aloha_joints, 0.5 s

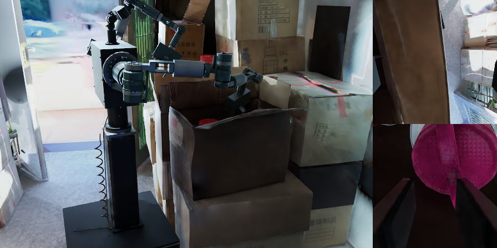R joints -5 76 -1 -49 107 72 97, 593 -135 876, 1 39 -92, -90 -39 -18, 28. L joints -65 81 74 -100 2 -90 -91, 295 239 1070, -56 -7 -83, -81 27 52, 80. Camera -295 -1652 1468, 35 87 -34, 93 -38 0
[-1.126, 1.417, 1.296, -1.745, 0.038, -1.563, -1.592, 1.00, -0.087, 1.334, -0.014, -0.859, 1.861, 1.250, 1.685, 0.35]

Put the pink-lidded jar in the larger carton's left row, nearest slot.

[-1.126, 1.417, 1.296, -1.745, 0.038, -1.563, -1.592, 1.00, -0.144, 1.411, 0.112, -0.463, 1.984, 1.550, 1.136, 1.00]
